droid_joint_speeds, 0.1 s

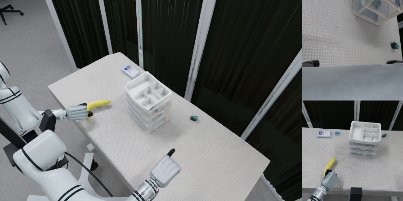R joints 5 -65 4 -92 -88 84 -4, 344 -381 173, 43 53 -73, 85 2 52, 106, tips -23 66 141, -31 158 141, -33 83 87, -45 85 69, -60 79 59. L joints 9 -103 -2 -102 99 58 123, 252 188 45, 53 49 -69, 66 -75 -2, 32, tips -11 94 118, 6 122 147, 14 81 85, 30 85 76, 47 83 69. Camera 79 -583 967, 43 48 -76, 75 -67 0

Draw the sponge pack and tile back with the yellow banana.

[0.00, 0.00, 0.00, 0.00, 0.00, 0.00, 0.00, 0.00, 0.000, 0.000, 0.000, 0.000, 0.000, 0.000, 0.000, 0.000, 0.000, 0.000, 0.000, 0.000, 0.000, 0.000, 0.000, -0.59, 0.43, -0.92, -0.77, -1.75, -0.81, 1.95, 1.00, 0.000, 0.000, 0.000, 0.000, 0.000, 0.000, 0.000, 0.000, 0.000, 0.000, 0.000, 0.000, 0.000, 0.000, 0.000]
